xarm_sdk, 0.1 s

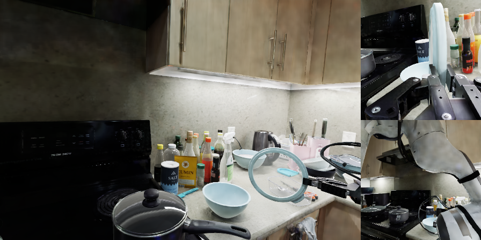R 477 -117 190, 84 54 1, 54 -83 -15, 16. Camera 185 519 432, 88 -47 -10, -47 -88 4
arm.set_servo_cartesian([476.7, -117.4, 190.0, -85.0, -81.6, -62.2])
arm.set_gripper_position(155)

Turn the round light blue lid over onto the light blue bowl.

arm.set_servo_cartesian([520.9, -85.6, 187.0, -91.9, -52.6, -54.3])
arm.set_gripper_position(0)
